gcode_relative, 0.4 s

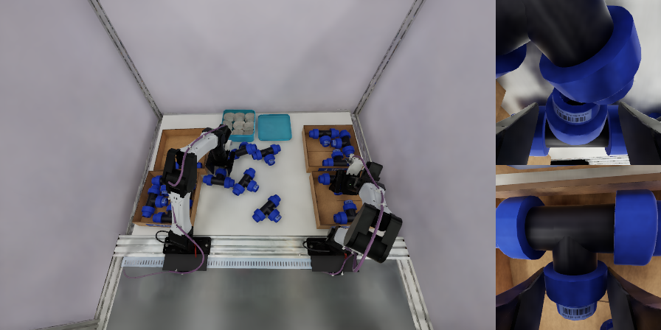R 250 -360 44, 56 22 -80, 0 -96 -26, 56. L 342 179 32, -1 0 -100, -16 -99 0, 76. Camera -159 -4 981, 49 5 -87, 1 -100 -5

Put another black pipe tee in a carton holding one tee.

T1 G91 G1 X-0.3 Y-0.2 Z-0.8 A0.1 B0.1 C0.0 S15.3
T2 G91 G1 X-0.4 Y0.6 Z0.1 A-0.2 B-0.1 C0.0 S14.2
